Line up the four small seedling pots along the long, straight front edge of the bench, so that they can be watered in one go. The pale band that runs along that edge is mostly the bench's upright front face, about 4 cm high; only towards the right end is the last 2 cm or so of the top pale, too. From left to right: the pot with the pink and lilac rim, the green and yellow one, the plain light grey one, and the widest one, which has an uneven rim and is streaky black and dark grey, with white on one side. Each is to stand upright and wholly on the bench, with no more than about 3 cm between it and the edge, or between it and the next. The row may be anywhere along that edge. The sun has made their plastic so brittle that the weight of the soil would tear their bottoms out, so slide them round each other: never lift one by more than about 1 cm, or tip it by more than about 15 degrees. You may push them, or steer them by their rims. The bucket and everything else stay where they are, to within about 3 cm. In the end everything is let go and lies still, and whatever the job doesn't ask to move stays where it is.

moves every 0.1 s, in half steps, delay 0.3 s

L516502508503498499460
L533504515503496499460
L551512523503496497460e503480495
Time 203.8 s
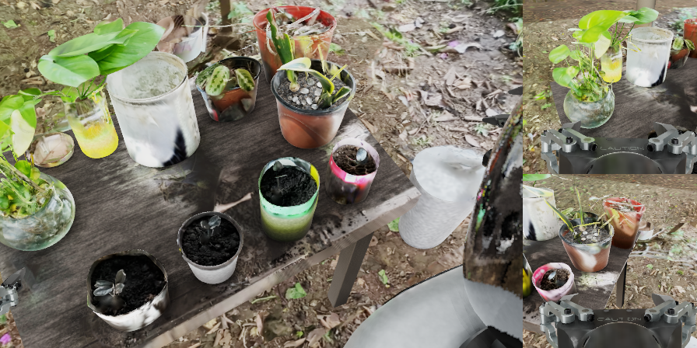C553 R610656403443561555570501571102e683613277 L405655322500559581600499501101e446613180

L560516528503496497460e499472497
L564522527501498498464
L566524528499498497476
L564526527497498497490
L564526527497498497500e474472519
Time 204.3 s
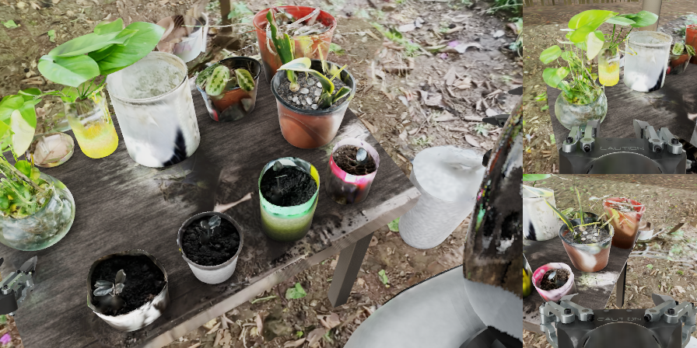C553 R610656403443561555570501571102e683613277 L414657326496557582600498506042e446610179

L563528527495496496500e469466525
L561528526493498497500
L561530526493498497500
L561532526491496496500
L563532527489498495500
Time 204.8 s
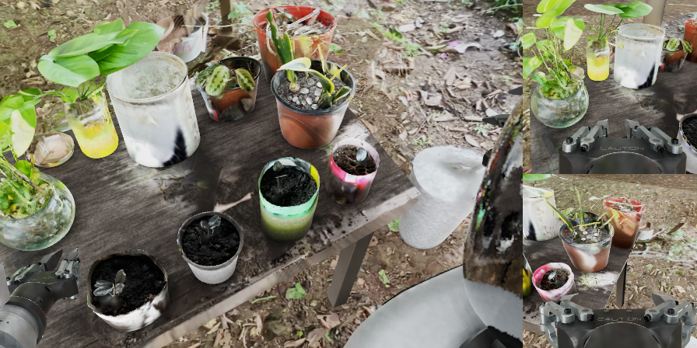C553 R610656403443561555570501571102e683613277 L429664333494559580599496510025e441606184

L561530526489498495500
L557532524487496494500
L559532525485498495500
L557532524483498494500
L555532525482496492500
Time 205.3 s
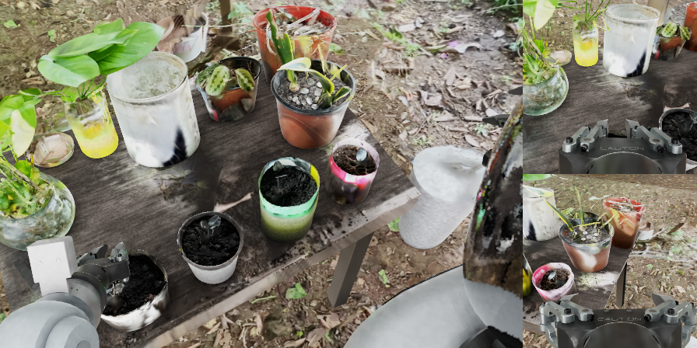C553 R610656403443561555570501571102e683613277 L443672340493567574599493515025e429604198

L532518517489498495500
L525514514490498498500
L527520513487496494500
L529516518487498494500
L514510513492496498500
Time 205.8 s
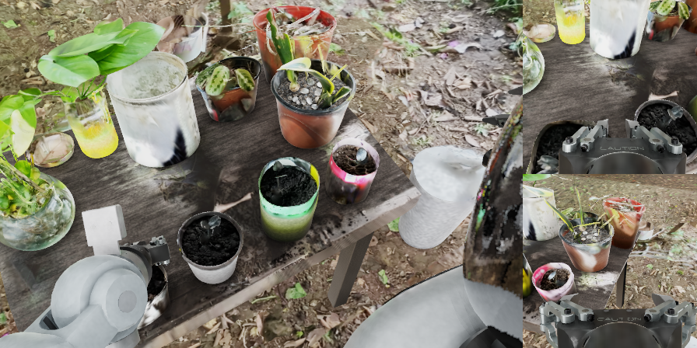C553 R610656403443561555570501571102e683613277 L456680345495577564597490520025e419600219

L512504512495498497500
L514508508491498496500
L511506509491498496500
L511504509493498497500
L507504508494498499500
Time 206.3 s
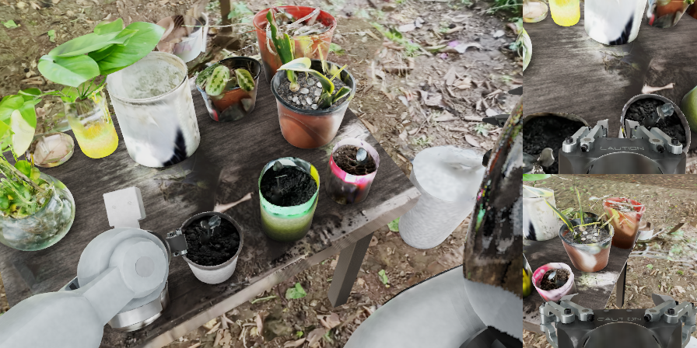C553 R610656403443561555570501571102e683613277 L462684347498583556596487523025e415597233

L509502509495498497500
L509502509495498497500
L503502508496498498500
L500500504
hold
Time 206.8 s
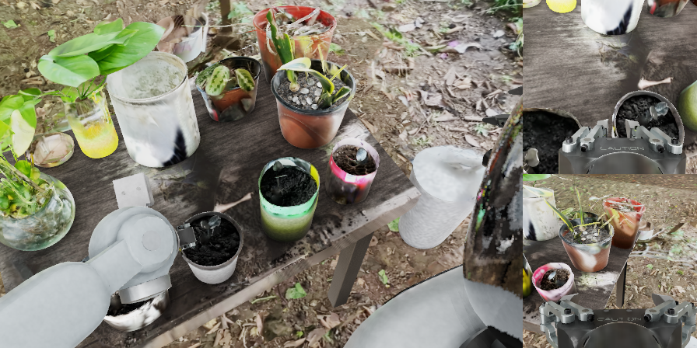C553 R610656403443561555570501571102e683613277 L465685348499586550596486526025e414596240

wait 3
L499504502
L499510502
L500512500
L501514498
L501516498
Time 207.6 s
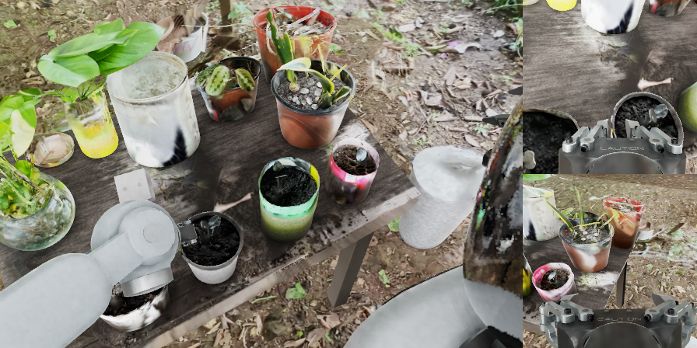C553 R610656403443561555570501571102e683613277 L465686350500587549595485527025e414596242

L499514497
L499514497
L501516498
L501516498
L501516498
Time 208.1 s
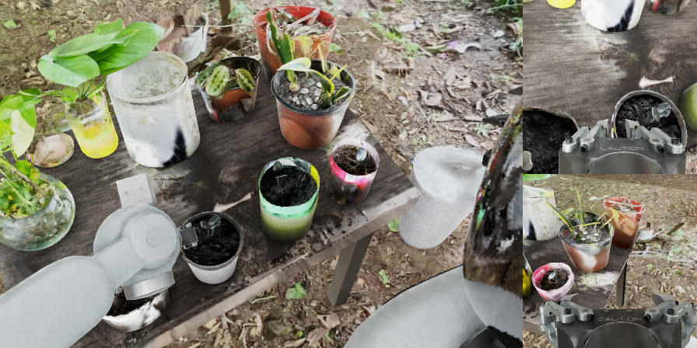C553 R610656403443561555570501571102e683613277 L465688350500587549595485527025e414596243

L499516497
L500514496
L501510498
L501510498
L501512498
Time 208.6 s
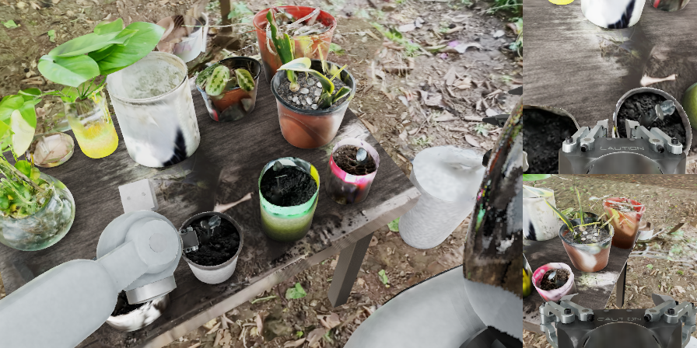C553 R610656403443561555570501571102e683613277 L465692350500587549595485527025e414597244

L499512497
L501510498
L501510498
L499514497
L500500500
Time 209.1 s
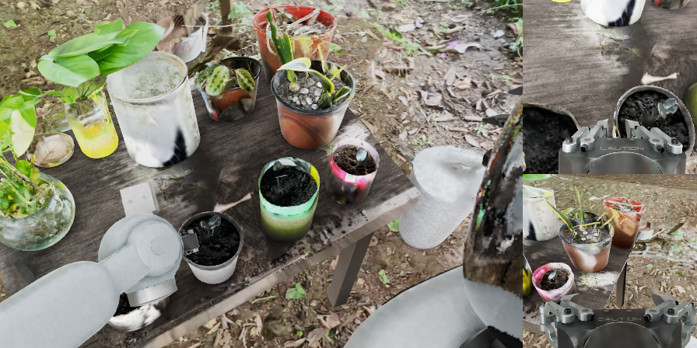C553 R610656403443561555570501571102e683613277 L465693350500587549595485527025e414597245

L500500500500500500500
hold
hold
L502504496
L502504496
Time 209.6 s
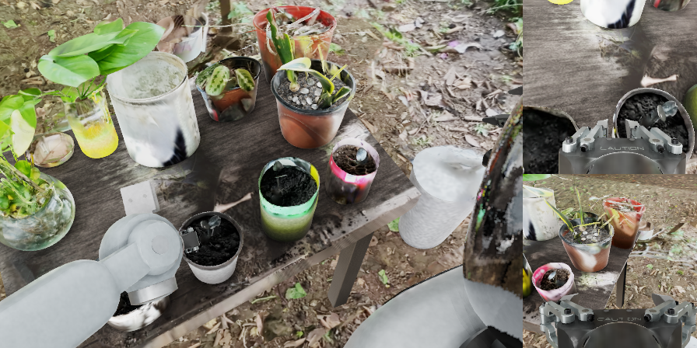C553 R610656403443561555570501571102e683613277 L465693351499587550595485527025e414597245

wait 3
L499500493497500501475
L499498488496500500475
L497500492496498500485
hold
hold
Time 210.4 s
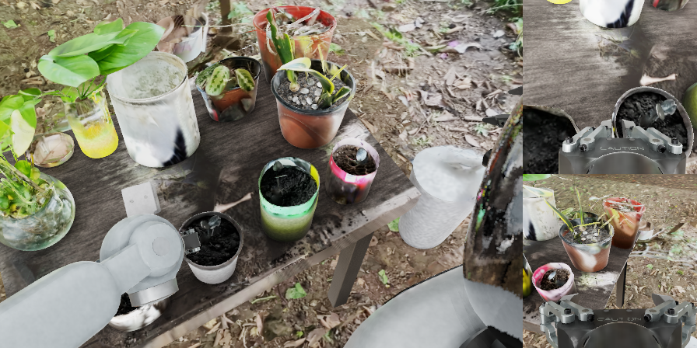C553 R610656403443561555570501571102e683613277 L465693350499587550595486526009e414598245

hold
hold
L511498501
L519496502
L529496504
L535496505
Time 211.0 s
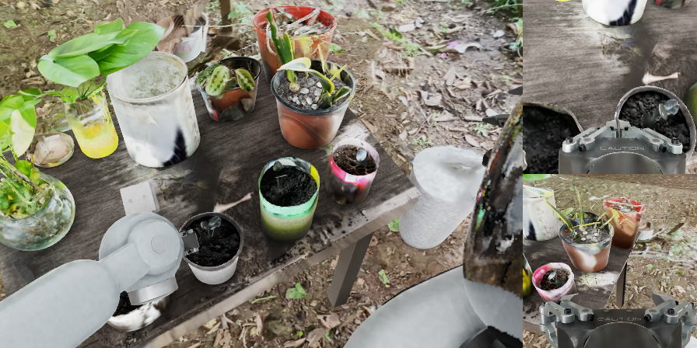C553 R610656403443561555570501571102e683613277 L465693349499587548595486527004e414597245

L532496506
L525496507
L523496508
L521496507
L522496506
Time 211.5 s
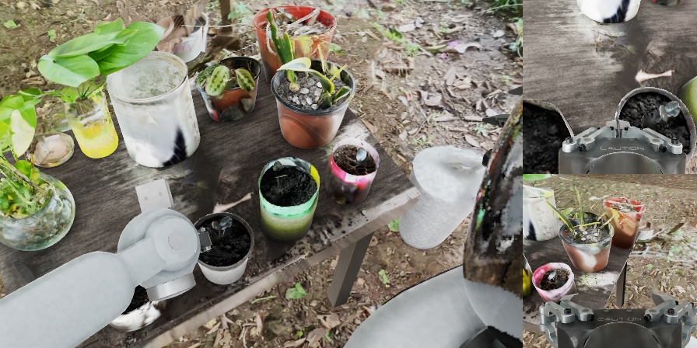C553 R610656403443561555570501571102e683613277 L470693350498588548595487528003e414597251

L515496505
L514498504
L514498504
L512498503
L508498502
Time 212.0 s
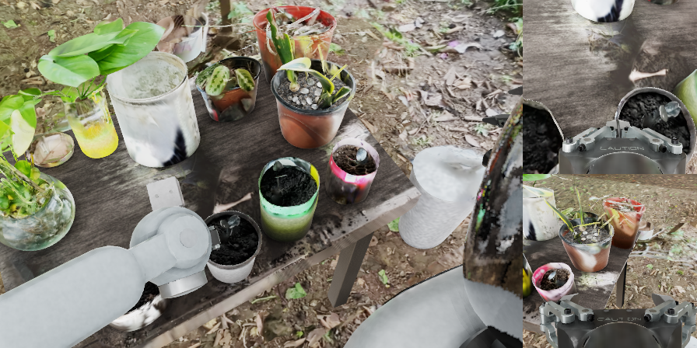C553 R610656403443561555570501571102e683613277 L474693351498588548595487528003e415597255

L507498503
L507498503
L505498503
L505498503
L505498503
L504498502
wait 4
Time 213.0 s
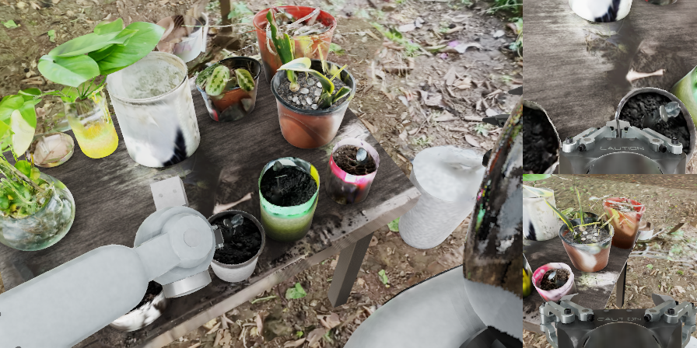C553 R610656403443561555570501571102e683613277 L475693351499588548595486528003e415597256

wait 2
L499498502502500501516
L499496502502500501516
L497490501500500500513
L494486499
L485472493499496506500
L477464483497492512500
L466472473496490514500
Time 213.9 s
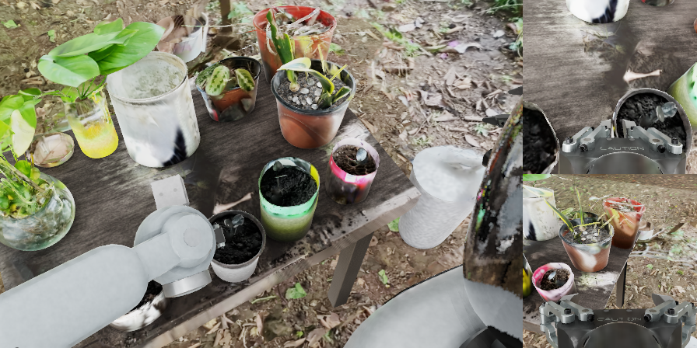C553 R610656403443561555570501571102e683613277 L476692351500588548595485527017e415597255

L456484467496488514500
L473496477497492507500
L477502478497494505500
L468504474496492509500
L467502476496492509500
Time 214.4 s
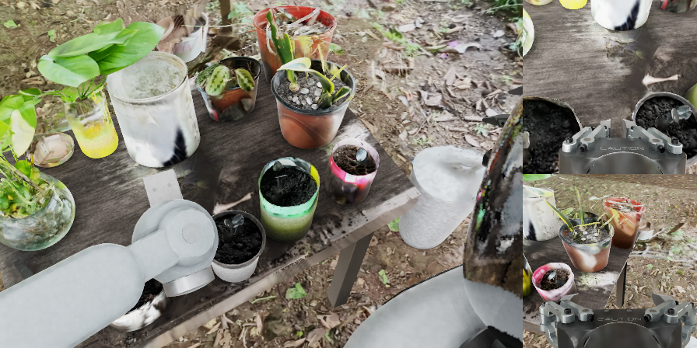C553 R610656403443561555570501571102e683613277 L468685346488588546594495534018e415595252

L481502485497496505500
L483504485497496505500
L482506487497494505500
L483506488497494505500
L483506488497496505500
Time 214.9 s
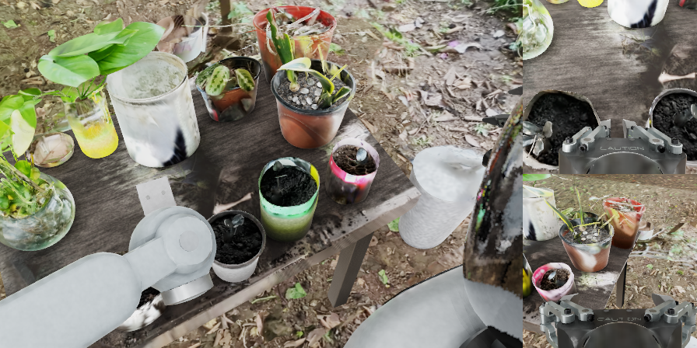C553 R610656403443561555570501571102e683613277 L463685342481588543592501539018e414595249

L486508487497496505500
L486508487497496505500
L488508488497496505500e502486505
L491506491e502486505
L495502496
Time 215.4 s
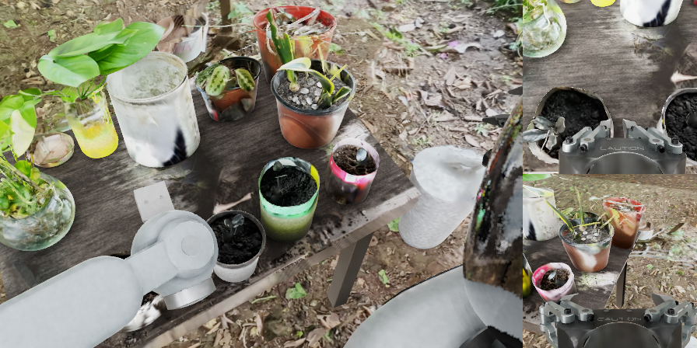C553 R610656403443561555570501571102e683613277 L459686339476588541590505542018e414594249

L497502497
L497502497
L497502497
L497502497
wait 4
L500506500500500500507
L500512500500500500507
L501512498498500499505
L501512498
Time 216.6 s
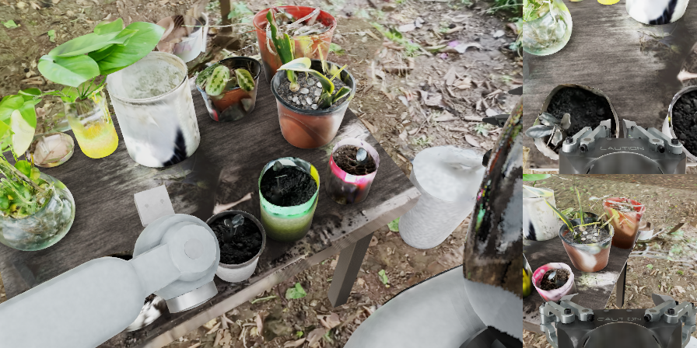C553 R610656403443561555570501571102e683613277 L458687338474588540590507544019e415593250

L501514498
L501512498
L501512498
L502514501
L502512501e501490507
